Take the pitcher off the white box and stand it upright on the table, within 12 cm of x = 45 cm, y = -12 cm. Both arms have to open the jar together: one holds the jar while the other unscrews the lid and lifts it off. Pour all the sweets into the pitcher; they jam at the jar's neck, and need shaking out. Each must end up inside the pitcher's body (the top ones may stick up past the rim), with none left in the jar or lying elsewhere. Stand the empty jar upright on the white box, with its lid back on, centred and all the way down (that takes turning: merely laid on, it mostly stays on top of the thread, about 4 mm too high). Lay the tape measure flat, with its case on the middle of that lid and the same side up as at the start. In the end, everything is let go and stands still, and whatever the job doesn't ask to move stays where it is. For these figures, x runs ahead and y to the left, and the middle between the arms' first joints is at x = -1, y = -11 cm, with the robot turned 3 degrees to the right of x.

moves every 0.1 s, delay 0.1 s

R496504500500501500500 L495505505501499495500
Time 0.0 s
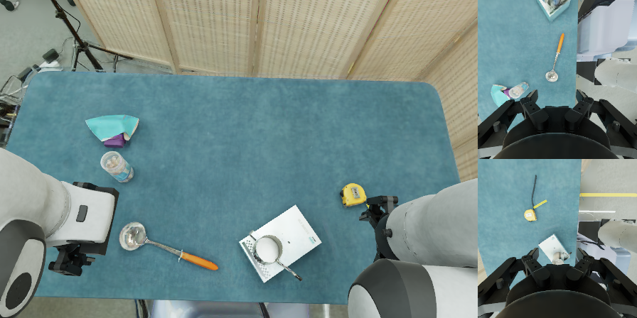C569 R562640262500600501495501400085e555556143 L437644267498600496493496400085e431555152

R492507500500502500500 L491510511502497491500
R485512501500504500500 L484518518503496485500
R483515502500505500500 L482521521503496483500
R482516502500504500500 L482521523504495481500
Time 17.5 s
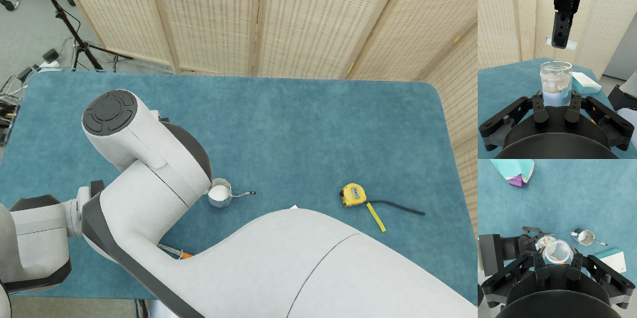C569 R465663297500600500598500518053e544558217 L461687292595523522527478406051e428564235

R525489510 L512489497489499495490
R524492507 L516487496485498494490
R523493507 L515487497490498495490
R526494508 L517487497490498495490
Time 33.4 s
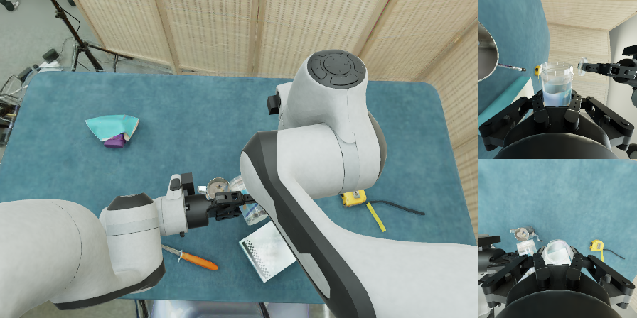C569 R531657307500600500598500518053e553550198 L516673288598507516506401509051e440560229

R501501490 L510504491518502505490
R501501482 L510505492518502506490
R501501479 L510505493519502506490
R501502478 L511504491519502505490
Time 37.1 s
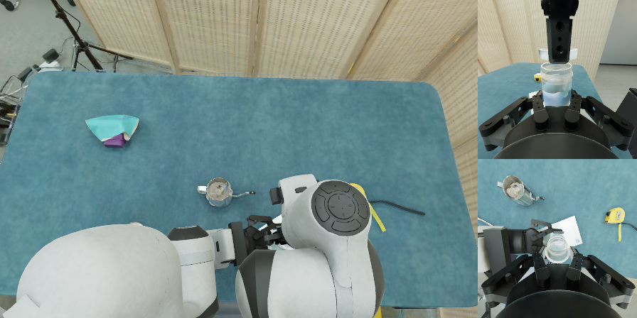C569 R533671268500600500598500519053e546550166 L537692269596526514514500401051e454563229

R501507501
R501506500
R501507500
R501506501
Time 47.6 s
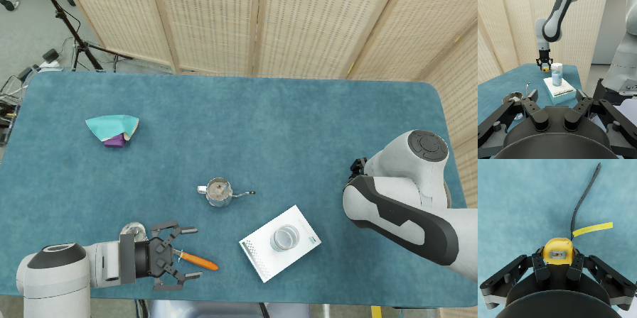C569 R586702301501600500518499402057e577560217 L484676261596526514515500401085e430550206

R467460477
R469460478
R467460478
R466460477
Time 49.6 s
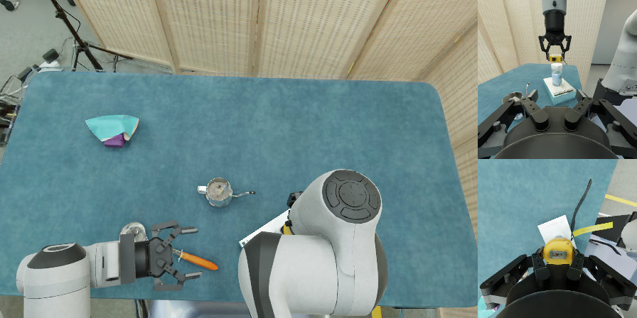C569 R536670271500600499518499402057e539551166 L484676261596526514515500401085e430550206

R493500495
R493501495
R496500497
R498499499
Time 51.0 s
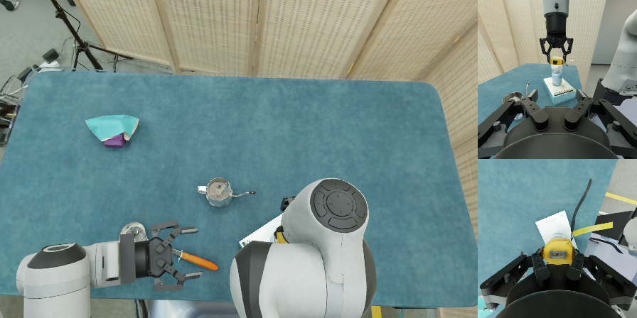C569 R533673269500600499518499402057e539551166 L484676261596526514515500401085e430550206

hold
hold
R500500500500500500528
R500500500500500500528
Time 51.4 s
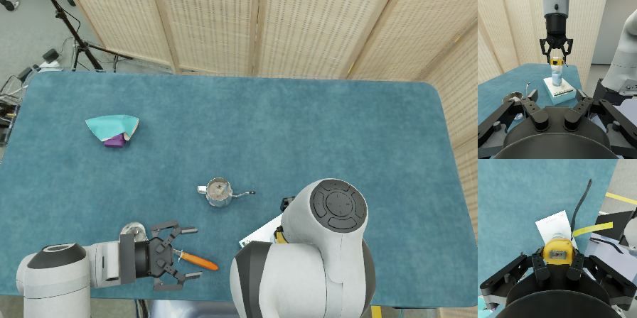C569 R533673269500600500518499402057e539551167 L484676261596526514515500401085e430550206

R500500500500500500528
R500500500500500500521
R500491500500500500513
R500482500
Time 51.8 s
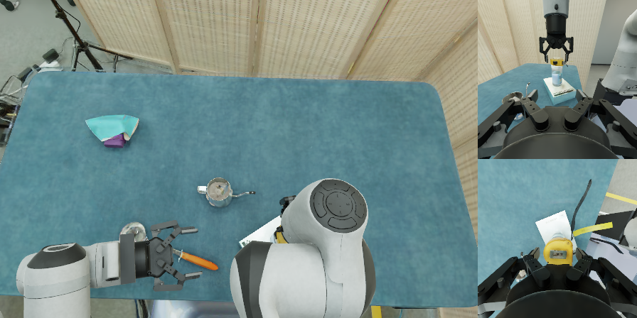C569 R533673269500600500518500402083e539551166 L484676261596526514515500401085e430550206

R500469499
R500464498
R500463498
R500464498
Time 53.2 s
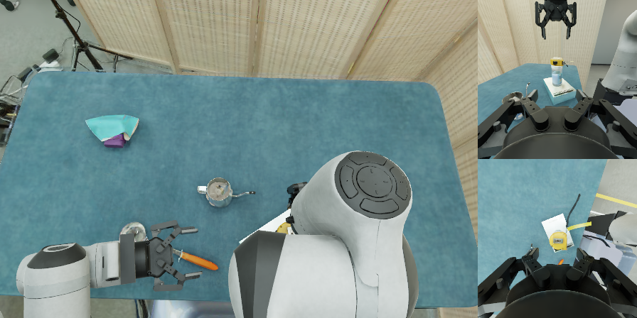C569 R533649269500600500518500402085e537554154 L484676261596526514515500401085e430550206

hold
hold
hold
hold
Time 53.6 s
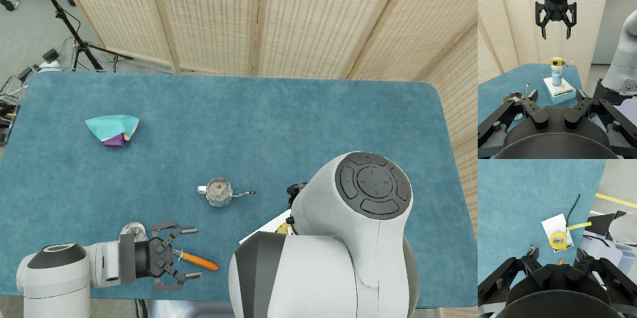C569 R533649269500600500518500402085e537555153 L484676261596526514515500401085e430550206

hold
hold
hold
hold
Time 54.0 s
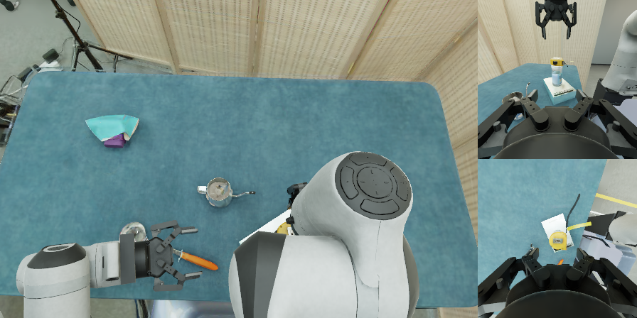C569 R533649269500600500518500402085e537555153 L484676261596526514515500401085e430550206

done
